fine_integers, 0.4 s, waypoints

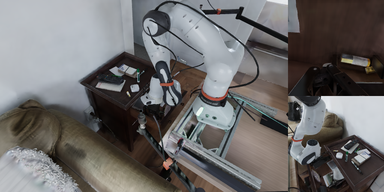R 276 112 147, -4 20 -98, -98 -20 0, 62. Camera -69 681 1090, 40 -56 -73, -81 -59 0
27588,11176,14658,-23253,18931,2459,6242

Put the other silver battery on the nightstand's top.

27641,11157,14947,-23260,18926,2452,6236
